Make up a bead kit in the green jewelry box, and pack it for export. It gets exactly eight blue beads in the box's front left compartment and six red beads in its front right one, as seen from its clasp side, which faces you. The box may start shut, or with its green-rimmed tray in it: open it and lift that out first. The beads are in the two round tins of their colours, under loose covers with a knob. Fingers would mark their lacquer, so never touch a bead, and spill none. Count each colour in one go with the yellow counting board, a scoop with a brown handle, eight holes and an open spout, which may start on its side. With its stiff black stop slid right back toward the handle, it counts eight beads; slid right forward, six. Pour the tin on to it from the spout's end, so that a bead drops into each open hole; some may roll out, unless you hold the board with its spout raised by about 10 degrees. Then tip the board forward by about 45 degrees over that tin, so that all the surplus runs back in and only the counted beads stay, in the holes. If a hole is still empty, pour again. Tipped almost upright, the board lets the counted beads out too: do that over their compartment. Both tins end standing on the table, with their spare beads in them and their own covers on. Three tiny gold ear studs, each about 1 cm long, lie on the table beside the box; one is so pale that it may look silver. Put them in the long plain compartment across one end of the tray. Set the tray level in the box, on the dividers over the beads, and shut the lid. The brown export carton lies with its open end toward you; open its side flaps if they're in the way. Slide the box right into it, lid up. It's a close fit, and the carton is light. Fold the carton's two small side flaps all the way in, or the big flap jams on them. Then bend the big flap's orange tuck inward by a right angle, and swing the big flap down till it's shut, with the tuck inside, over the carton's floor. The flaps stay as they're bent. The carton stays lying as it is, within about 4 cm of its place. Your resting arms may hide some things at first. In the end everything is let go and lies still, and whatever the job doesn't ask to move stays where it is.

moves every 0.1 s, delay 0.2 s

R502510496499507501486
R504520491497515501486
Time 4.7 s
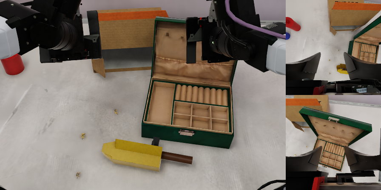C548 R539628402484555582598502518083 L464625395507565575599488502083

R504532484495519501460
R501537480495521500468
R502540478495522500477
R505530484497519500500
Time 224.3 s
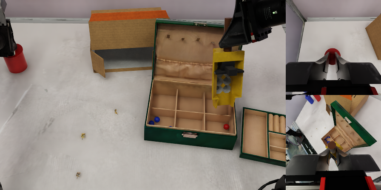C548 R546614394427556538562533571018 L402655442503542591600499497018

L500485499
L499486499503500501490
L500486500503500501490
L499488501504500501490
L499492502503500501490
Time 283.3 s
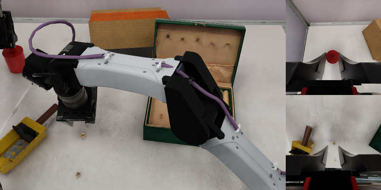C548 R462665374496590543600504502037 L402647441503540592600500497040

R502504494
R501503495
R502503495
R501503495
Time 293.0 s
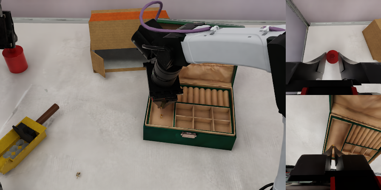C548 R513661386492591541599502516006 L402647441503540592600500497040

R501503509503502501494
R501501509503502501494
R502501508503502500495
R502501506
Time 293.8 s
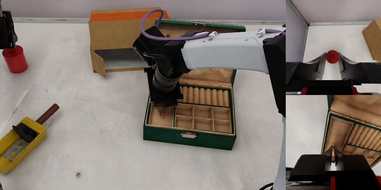C548 R513664386491591542599502516006 L402647441503540592600500497040

R505496504
R505495505
R504494505
R504494505
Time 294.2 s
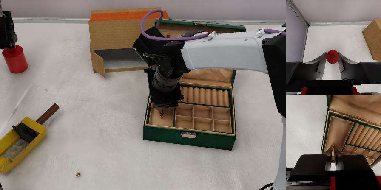C548 R513664386492591541599502516006 L402647441503540592600500497040

R503494505501502499515
R501493506502501500515
R500494506502501501513
R499495506
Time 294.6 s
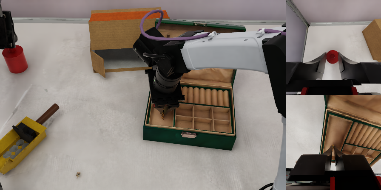C548 R514664385494591541599500515018 L402647441503540592600500497040

R500497504
R500497503
hold
hold
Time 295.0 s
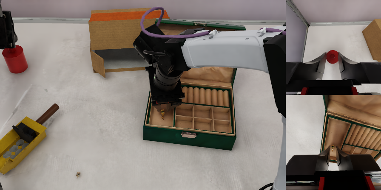C548 R515663387494591542599500514019 L402647441503540592600500497040

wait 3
R503495496498500499500
R507490492497500497500
R507481491496500497500
R507473491497500497500
R505469493498502498500
R504469493499504498500
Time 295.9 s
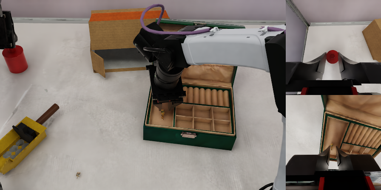C548 R515660386496592539599498514019 L402647441503540592600500497040

R490476489499505499505
R476483484500505499505
R474491482499504499500
R467502476498502498505
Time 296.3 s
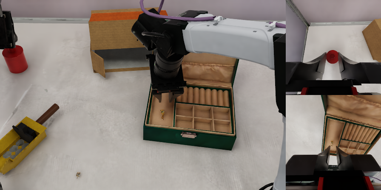C548 R514651387497591541600499509024 L402647441503540592600500497040

R468511473496502496505
R465513473496502496500
R473509478497501497500
R473508476498501498505
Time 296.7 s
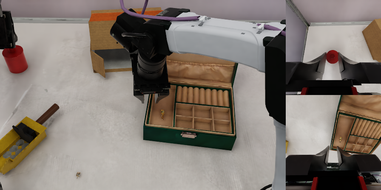C548 R504651382497591540600500509028 L402647441503540592600500497040

R475507474498501497505
R468508471499501497500
R474509475498500497500
R476511471498500496505
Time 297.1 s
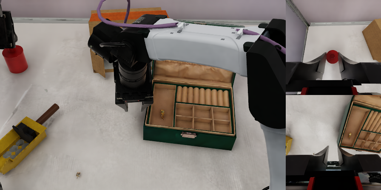C548 R494652376497592540600500509032 L402647441503540592600500497040

R478511470498501496505
R473510467499501496500
R479510472499500497500
R480511468499500496500
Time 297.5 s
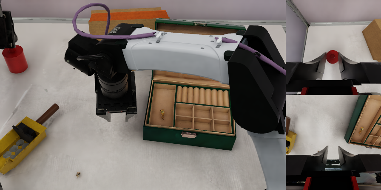C548 R483653368496592539600500509037 L402647441503540592600500497040

R483512467499500496500
R477512464500501496500
R483511470500500496500
R482512466500499497500
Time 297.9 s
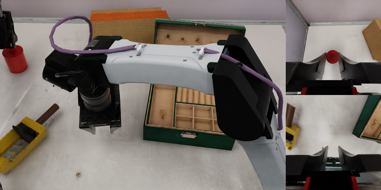C548 R475655360496592539599500510037 L402647441503540592600500497040

R484512467
R480512466501499498500
R483512470
R486518475500498499500
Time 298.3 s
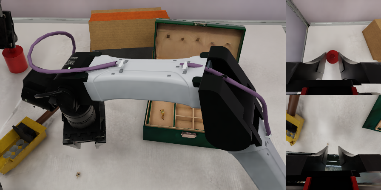C548 R468657351494592539599501512037 L402647441503540592600500497040

R489520484500498500500
R490521491500499502500
R489523492
R492525492499499501500
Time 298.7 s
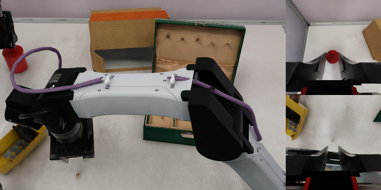C548 R462659346491592539599504514037 L402647441503540592600500497040

R495524492
R501521491499498498500
R506519490498497496500
R511520490498497494500
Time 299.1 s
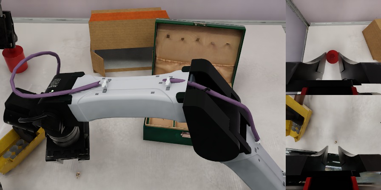C548 R460662346488591540599507514037 L402647441503540592600500497040

R513518490497496493500
R512516490497496493500
R511514490498496494500
R510514490498496494500
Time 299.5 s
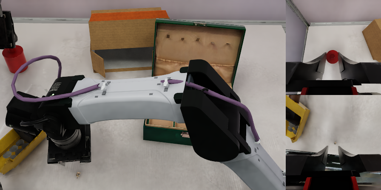C548 R461664346489591539599506514037 L402647441503540592600500497040

R510514490498496494500
R508512491498496495500
R508512491498496495500
R508512491498496495500
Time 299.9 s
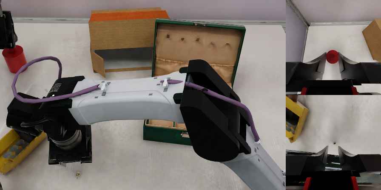C548 R461664346490591539599505514037 L402647441503540592600500497040

R507510491498497495500
R504507492498497497500
R501505493498498498500
R502504495
